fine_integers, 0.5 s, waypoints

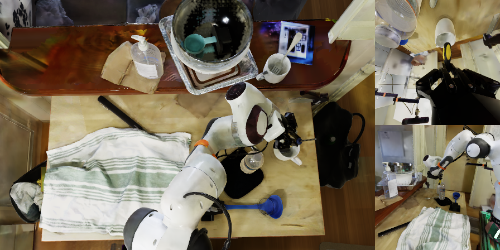R 585 -352 211, -18 -69 -70, 97 -25 0, 22. Camera 283 -32 1445, 24 4 -97, 14 -99 0
58542,-35169,21081,19993,15409,-8397,2175

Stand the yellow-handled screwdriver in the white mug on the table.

58374,-36137,21928,19683,15004,-9032,0
